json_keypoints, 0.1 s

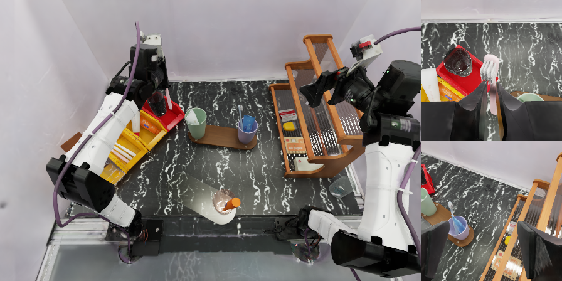R 324 -279 407, 89 42 -18, 43 -90 0, 90. L 450 183 316, 89 -5 -46, -2 -100 6, 7. Camera -123 11 849, 51 2 -86, 0 -100 -2
{"right": {"points": [217.6, -330.2, 429.1, 300.7, -230.0, 407.7, 347.7, -328.9, 407.2]}, "left": {"points": [343.9, 188.9, 370.9, 449.9, 169.9, 316.4, 450.5, 197.0, 314.8]}}

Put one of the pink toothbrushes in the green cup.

{"right": {"points": [217.8, -330.2, 429.2, 300.6, -229.6, 407.9, 348.0, -329.1, 407.4]}, "left": {"points": [329.8, 147.2, 404.1, 434.3, 95.1, 374.5, 441.6, 113.7, 374.2]}}
